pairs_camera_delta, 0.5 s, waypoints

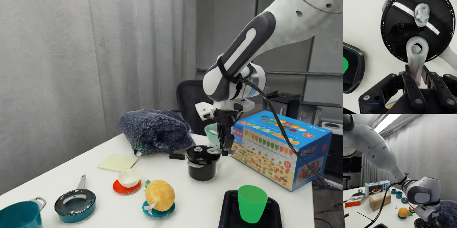R 192 136 771, 2 95 30, -3 -30 95, 27. Camera 479, -2 -95 -32

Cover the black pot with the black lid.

position x=-4 y=-6 z=+6 rotation rx=+0.7 ry=+0.0 rz=+0.0 grip=+23
